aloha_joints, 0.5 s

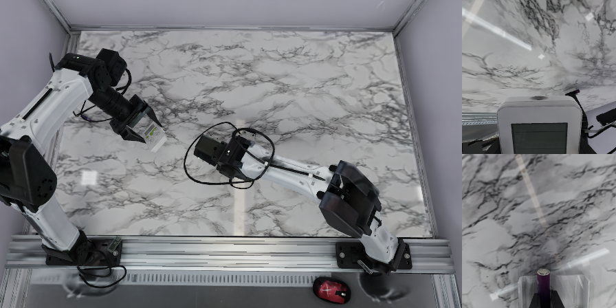R joints 62 131 103 -61 15 82, 250 -30 20, 25 -10 -96, -35 -94 1, 9. L joints -14 115 95 -79 37 -55, 315 214 123, -26 -54 -80, 72 -66 22, 55. Camera 20 -7 863, 30 0 -95, 1 -100 0
[-0.241, 2.006, 1.667, -1.386, 0.638, -0.955, 0.58, 1.079, 2.283, 1.795, -1.060, 0.261, 1.428, 0.10]

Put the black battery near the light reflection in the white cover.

[-0.241, 2.006, 1.667, -1.386, 0.638, -0.955, 0.52, 1.081, 2.277, 1.797, -1.063, 0.269, 1.429, 0.26]
